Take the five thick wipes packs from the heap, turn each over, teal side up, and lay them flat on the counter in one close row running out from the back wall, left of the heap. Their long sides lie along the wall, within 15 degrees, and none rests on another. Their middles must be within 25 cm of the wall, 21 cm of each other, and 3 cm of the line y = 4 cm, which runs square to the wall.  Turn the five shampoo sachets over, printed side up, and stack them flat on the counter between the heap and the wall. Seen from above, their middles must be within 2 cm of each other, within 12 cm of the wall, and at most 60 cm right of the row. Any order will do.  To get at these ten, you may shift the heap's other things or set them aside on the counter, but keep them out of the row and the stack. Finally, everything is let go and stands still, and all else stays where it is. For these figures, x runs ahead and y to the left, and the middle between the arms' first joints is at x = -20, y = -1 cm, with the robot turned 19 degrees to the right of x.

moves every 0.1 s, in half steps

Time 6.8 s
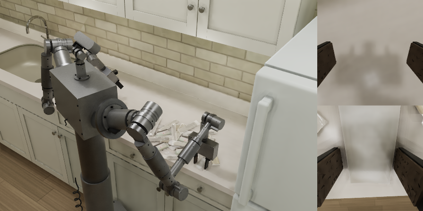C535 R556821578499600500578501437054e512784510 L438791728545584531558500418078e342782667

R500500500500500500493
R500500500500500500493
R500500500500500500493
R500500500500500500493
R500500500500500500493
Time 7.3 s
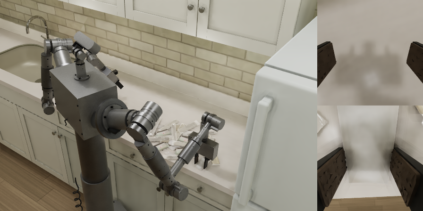C535 R556821578499600500578501437046e512784510 L438791728545584531558500418078e342782667

R500500500500500500495
R500500500500500500495
R500500500500500500506
hold
hold
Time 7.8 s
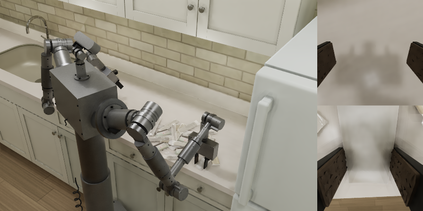C535 R556821578499600500578501437046e512784510 L438791728545584531558500418078e343782667

hold
L508502499498502499500e504502501
L530510492495506496500e515504503
L560518482491512491500e528510506
L590522471486518485500e541512508
L614524462481520482500e556516511
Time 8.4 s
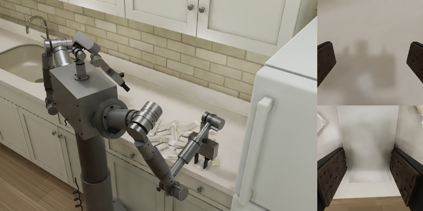C535 R556821578499600500578501437046e512784510 L453795723554582519549489413078e349784668

L637520451478524476500e569516513
L654510441472526470500e579516513
L665494429467526467500e587512513
L672478420463526463500e595510512
L673458415461524459500e597504509
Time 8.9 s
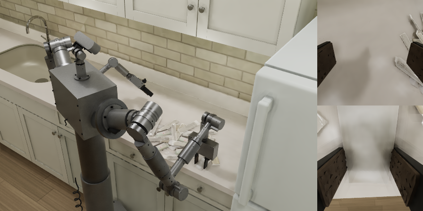C535 R556821578499600500578501437046e512784510 L494795705576563482519453414078e370787671

L668438414457520457500e597498506
L661420414454518457500e598494504
L649406420452514458500e596488500
L636396428451512462500e593484498
L622396438451508465500e587480496
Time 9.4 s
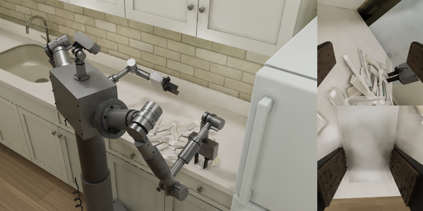C535 R556821578499600500578501437046e512784510 L533774685587517453485420442078e394785672

L606398446453506469500e576480494
L589410456457504474500e567478492
L573420467464502479500e557480492
L556436474471502486500e547482492
L540452482477502491500e534486495
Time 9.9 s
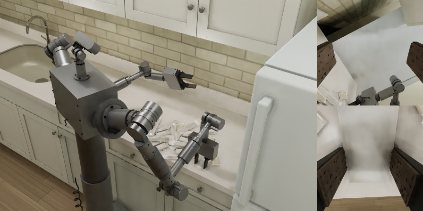C535 R556821578499600500578501437046e512784510 L553753675586484451467410472078e408780670

L524472490486502495500e520492497
L511490495e508496499
hold
hold
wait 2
R500486500
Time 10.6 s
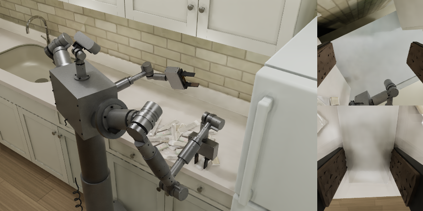C535 R556820577499600500578501437046e512784510 L555751675585481451465409476078e411779669

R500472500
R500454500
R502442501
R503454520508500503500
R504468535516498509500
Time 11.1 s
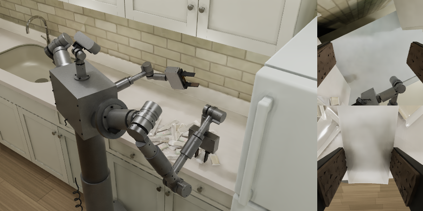C535 R556809579497600503578504437046e516782514 L555751675585481451465409476078e411779669

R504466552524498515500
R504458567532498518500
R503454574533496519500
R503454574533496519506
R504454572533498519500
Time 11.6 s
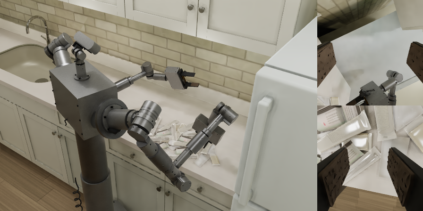C535 R557799597480593530576534445041e517780523 L555751675585481451465409476078e411779669

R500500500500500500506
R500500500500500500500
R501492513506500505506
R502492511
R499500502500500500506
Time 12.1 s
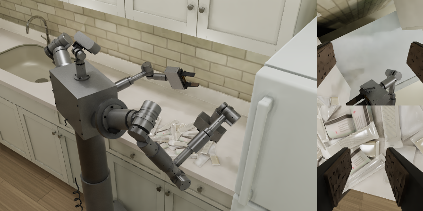C535 R557798599479592533575537446035e517780526 L555751674585481451465409476078e411779669

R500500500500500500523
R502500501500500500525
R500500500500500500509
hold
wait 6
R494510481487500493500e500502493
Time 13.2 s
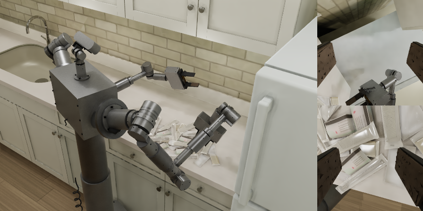C535 R557798598480593532576536445059e517780525 L555751674585481451465409476078e411779669

R482530433459504478500e502506474
R478536398441508465500e505508459
R485524412451508469500e506506465
R494508461478504486500e503502485
R499502492
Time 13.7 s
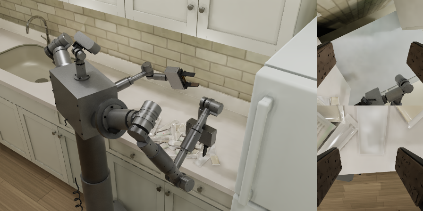C535 R553803582499600500577501436059e518781519 L555751674585481451465409476078e411779669

hold
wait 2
R504530498e489506485
R509586494e467516461
R507600490e461516455
R500554490e479508475
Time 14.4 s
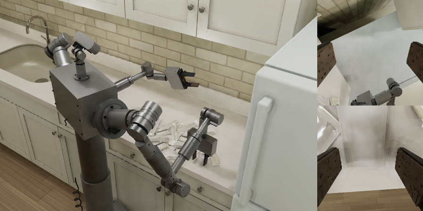C535 R554817580499600499576500435059e513783513 L555751675585481451465409476078e411779669

R498512496
hold
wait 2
R498500503
R496502505
R494504505
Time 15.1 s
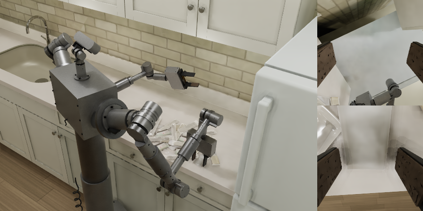C535 R554818581499600499576500435059e513784513 L555751675585481451465409476078e411779669

R495502504
R496504502
R500506500
R500508500
R500508500
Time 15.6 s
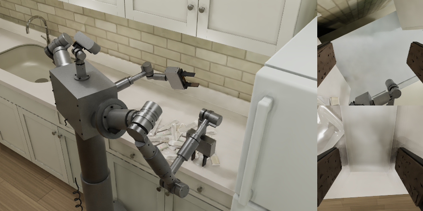C535 R553819581499600500576500435059e512784513 L555751675585481451465409476078e411779669

R500508500
R500508500
R500508500
R500508500
R500504500
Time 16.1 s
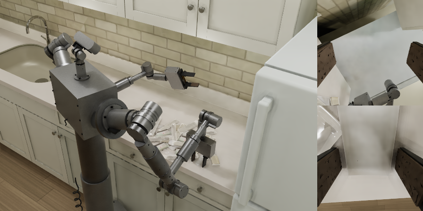C535 R553821581499600500576500435059e511784512 L555751674585481451465409476078e411779669

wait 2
R500498500
R500496500
R498496499
hold
R500500500500500500495
R500502500500500500495
R500502500500500500493
R500500500500500500493
R500500500500500500493
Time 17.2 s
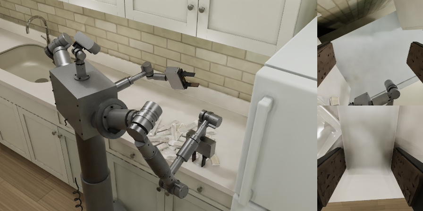C535 R553821581499600500576500435048e511784512 L555751674585481451465409476078e411779669

R500500500500500500493
R500500500500500500493
R500500500500500500495
R500500500500500500495
R500500500500500500506
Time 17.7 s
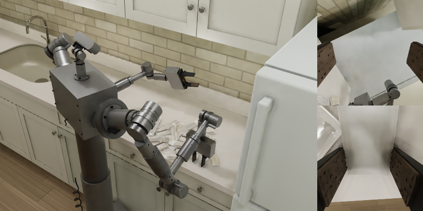C535 R553821581499600500576500435046e511784512 L555751674585481451465409476078e410779669

hold
hold
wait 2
L492504497e489504502
L481510489e471512506
L481514486e467514508
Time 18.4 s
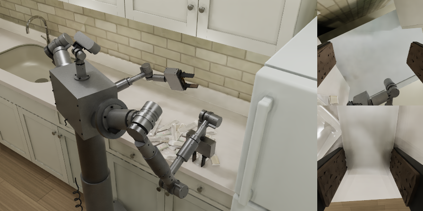C535 R553821581499600500576500435046e511784512 L553752672585480451465409476078e408780670

L489510492e480508503
L497504500
hold
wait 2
R497496493
R495492484
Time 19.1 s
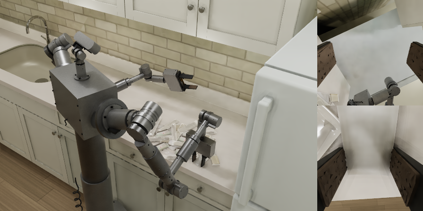C535 R553820581499600500576500435046e511784512 L552753672585481451466409476078e406781670

R497482488
R498474496
R500458500
R500446500
R503456517508500503500
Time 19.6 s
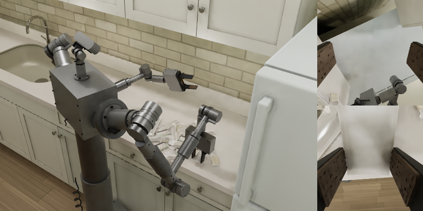C535 R552811580498600500577501436046e514783514 L552753672585481451466409476078e406781670

R504472532516498509500
R504468552524498515500
R505460565532498518500
R507456569534496517500
R505456568533496519500
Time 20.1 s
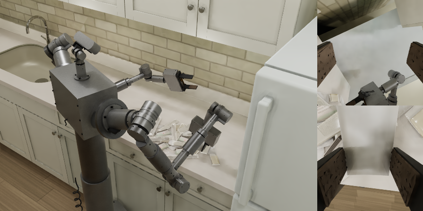C535 R554802594484596524576527441046e515781522 L552753672585481451466409476078e406781670

R504454570533498519500
R502456568533498519500
R502456568532496518500
R502454568532496518500
R502454568533498519500
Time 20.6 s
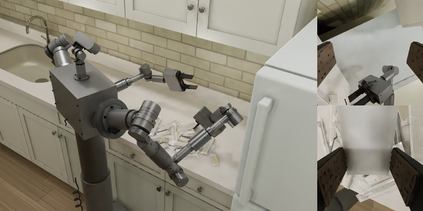C535 R554790612468580550570556456046e516779532 L552753672585481451466409476078e406781670

R502454568533498519500
R500454569533496519500
R500454569533496519500
R498454568533496519500
R498452568533496519500
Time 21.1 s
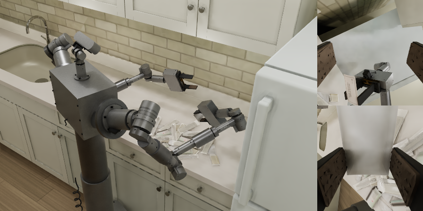C535 R555778630454555570560577478046e516775541 L552753672585481451466409476078e406781670

R498454568532498521500
R498452568533498519500
R494452567533496519500
R491452567533496519500
R489452566533496519500
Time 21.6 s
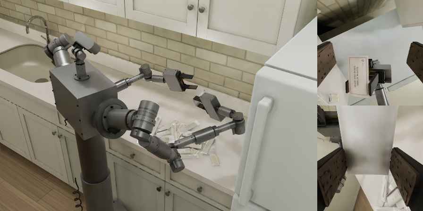C535 R553766648445523580545589506046e515771550 L552753672585481451466409476078e406781670

R485452565532496521500
R482458556527498517500
R480464545524498515500
R488480523514498508500
R495494506
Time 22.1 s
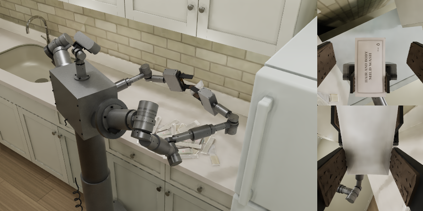C535 R549759659442500581534591524046e513768556 L552753672585481451466409476078e406781670

hold
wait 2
R493490513 L508490489500500500495
R484480525 L516480475500500500495
R484480525 L517480473
R484484523 L515482476e497500525
